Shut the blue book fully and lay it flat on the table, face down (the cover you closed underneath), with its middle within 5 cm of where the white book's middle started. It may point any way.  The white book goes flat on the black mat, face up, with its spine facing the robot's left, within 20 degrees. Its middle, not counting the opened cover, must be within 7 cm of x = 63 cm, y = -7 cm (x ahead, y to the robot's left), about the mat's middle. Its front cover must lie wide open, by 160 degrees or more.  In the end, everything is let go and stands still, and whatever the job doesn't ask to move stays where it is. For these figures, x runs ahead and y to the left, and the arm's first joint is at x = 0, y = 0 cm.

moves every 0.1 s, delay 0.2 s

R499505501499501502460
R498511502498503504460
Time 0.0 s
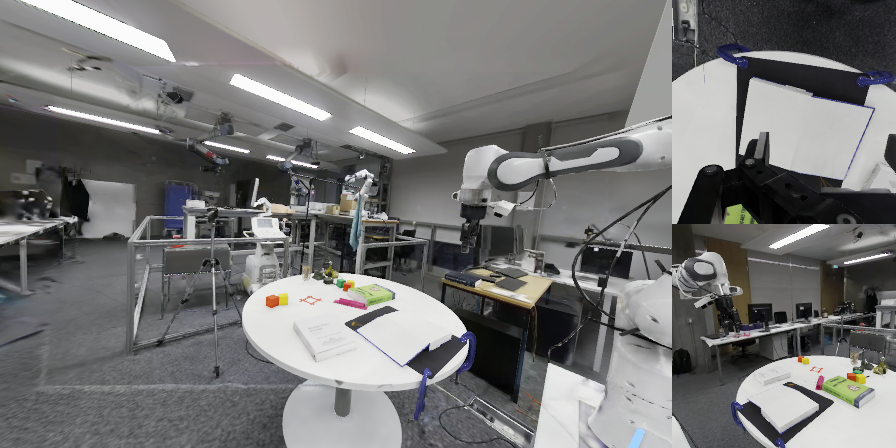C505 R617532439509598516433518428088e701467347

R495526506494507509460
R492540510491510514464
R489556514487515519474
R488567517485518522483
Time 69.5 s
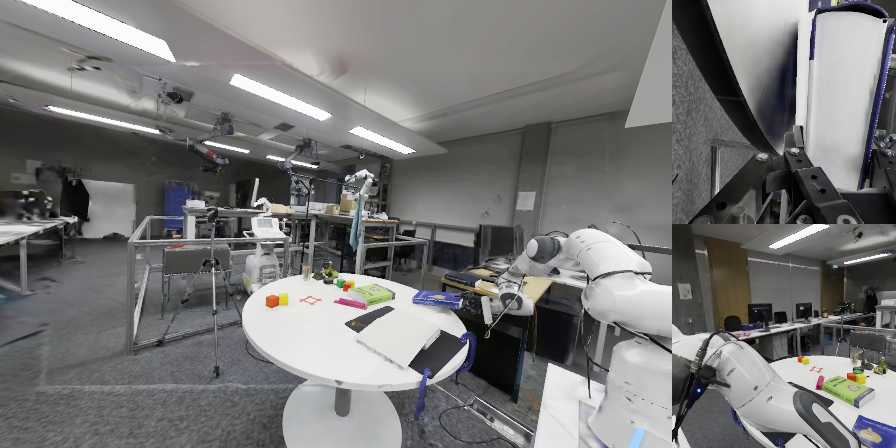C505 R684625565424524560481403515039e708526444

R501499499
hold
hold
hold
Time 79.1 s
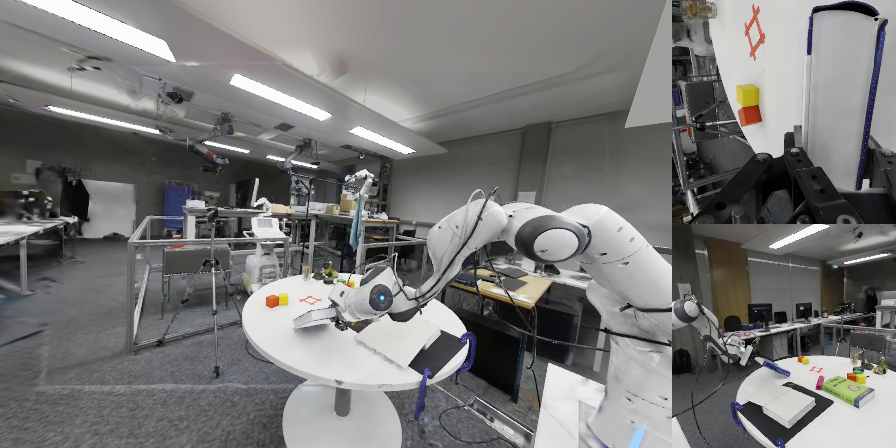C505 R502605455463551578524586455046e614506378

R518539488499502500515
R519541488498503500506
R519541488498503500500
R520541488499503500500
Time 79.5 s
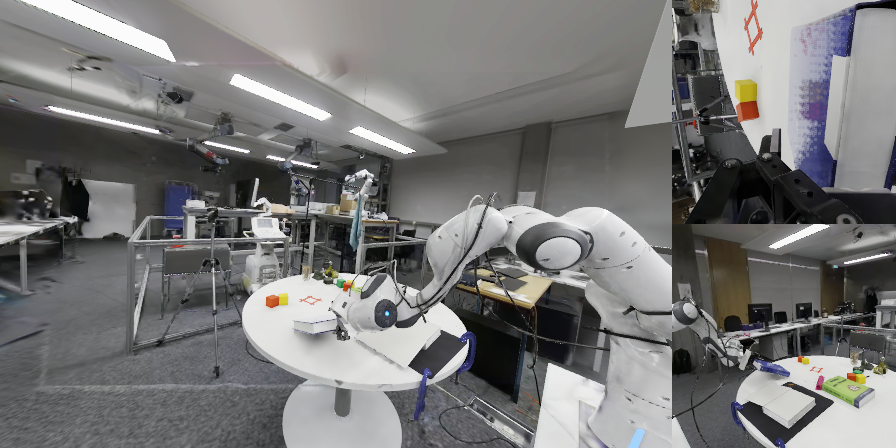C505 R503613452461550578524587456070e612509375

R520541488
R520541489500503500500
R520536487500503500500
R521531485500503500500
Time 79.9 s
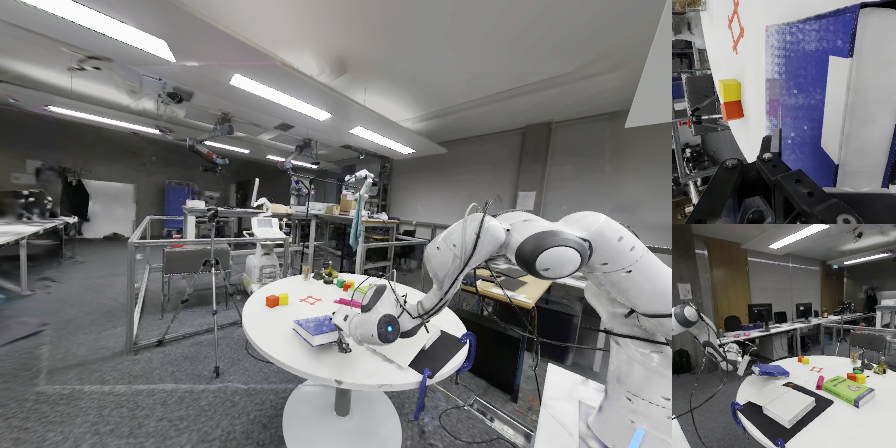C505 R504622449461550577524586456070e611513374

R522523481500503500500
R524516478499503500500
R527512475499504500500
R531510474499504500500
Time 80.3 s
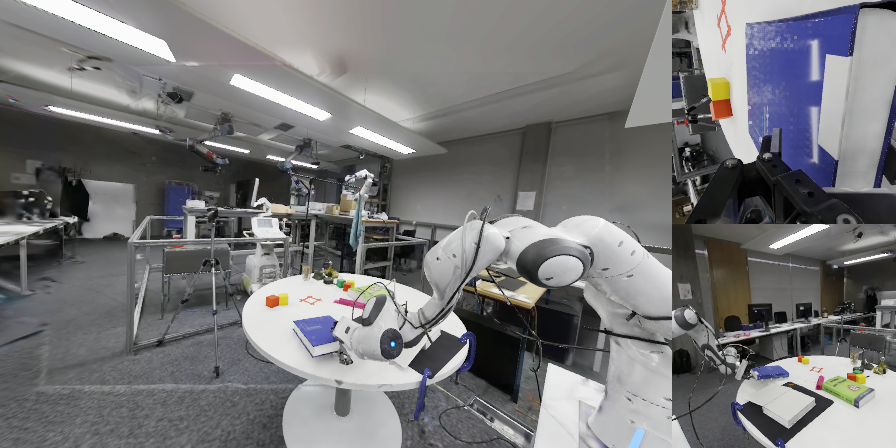C505 R505627445461550577524587456070e609515371

R534505473498504500518
R536500473498505499518
R536482476494508497515
R538470478490510496507
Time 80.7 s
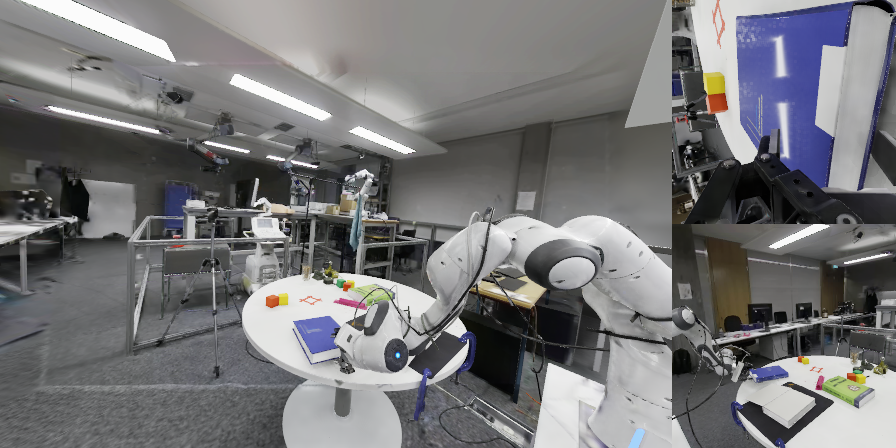C505 R506628438460549578523587457081e610513368

R542465480487512493500
R545463480485513491500
R546469480485512490500
R545476480485511490500
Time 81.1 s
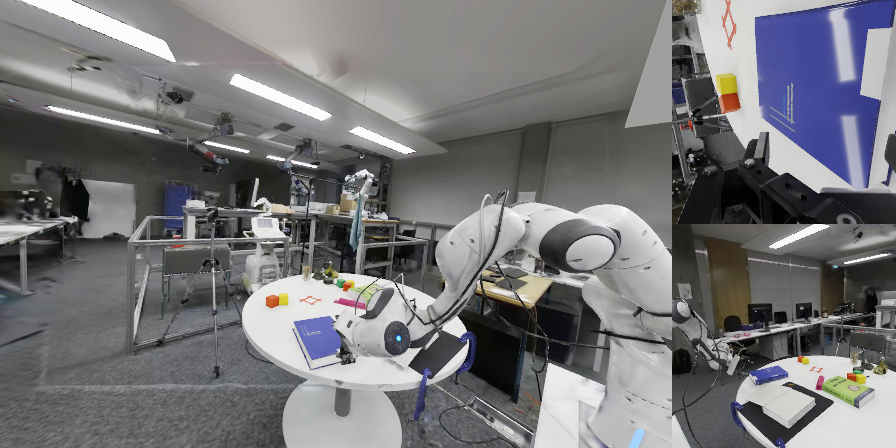C505 R506612434465553577519585450088e616503367

R543490482487509491500
R541502484489507491500
R538515487491506492500
R536523489493505493500
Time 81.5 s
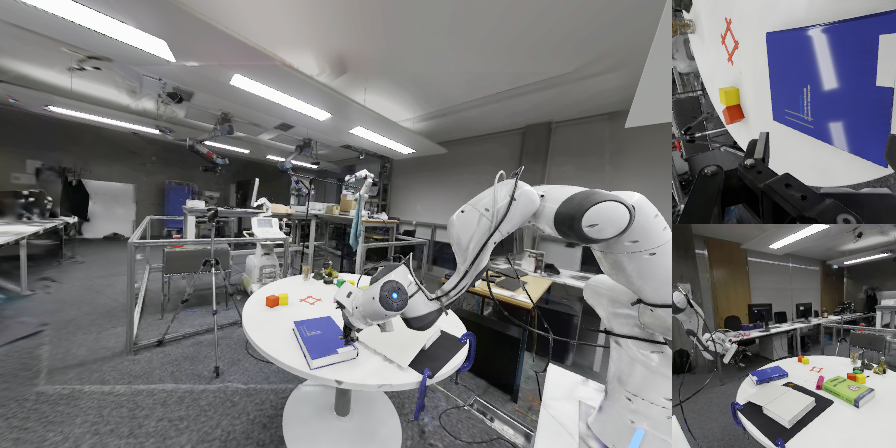C505 R509598431471561574519579442088e622493370

R533526490494504494500
R532527490495504494500
R530526490495504494500
R529525491495504495500
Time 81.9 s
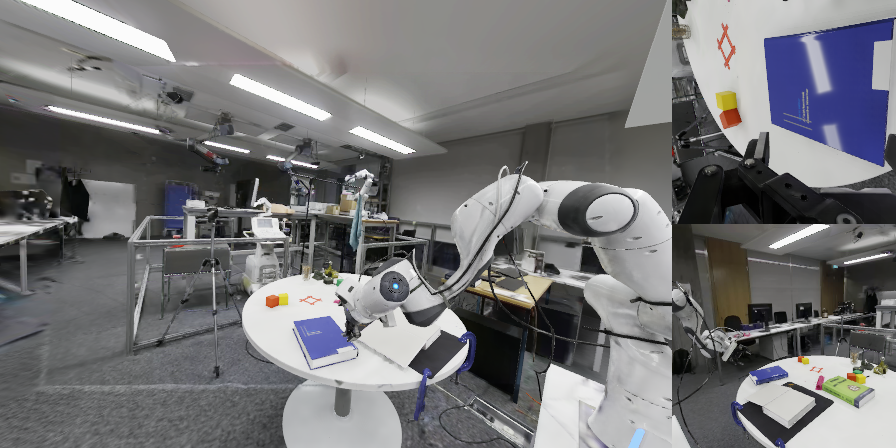C505 R511598431473563573520578440088e624491370

R526521492496503495500
R520515495497502497500
R513508498498502498500
R506502500
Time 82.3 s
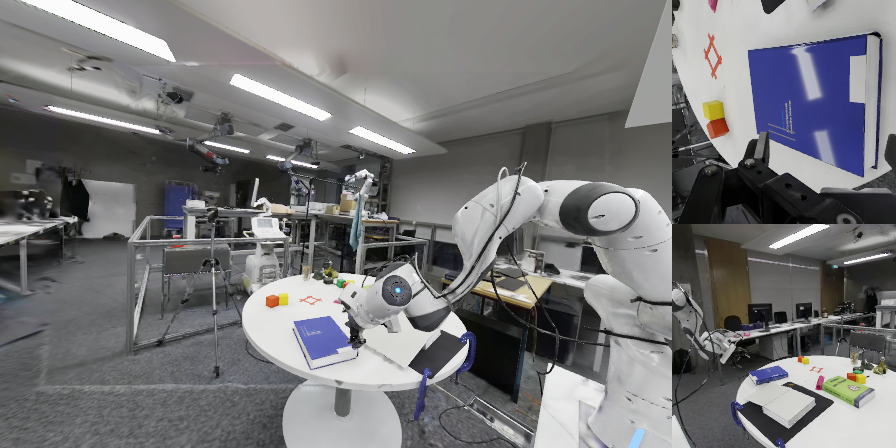C505 R516603428477566571521575437088e624491370

hold
hold
hold
hold
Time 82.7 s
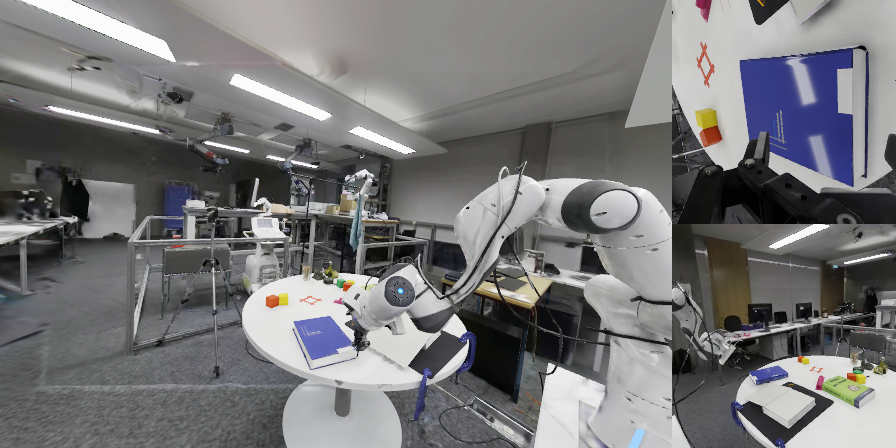C505 R518604428478567571521574436088e625490370

R498501500
R498501500
R498501500
R498501501
R498501501
R498501501
R498501501
R498501501
R498501501
R498501501
R498501501
R498501501
R498501500
R498501500
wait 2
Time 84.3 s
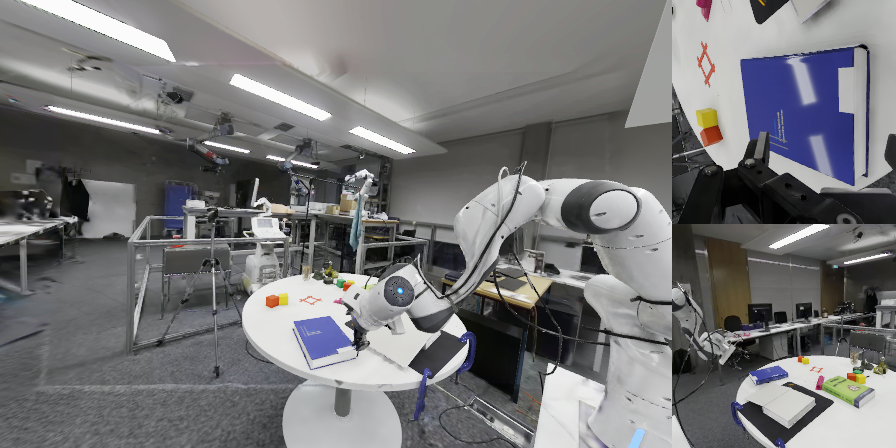C505 R518604428478567571521574436088e625490370

done
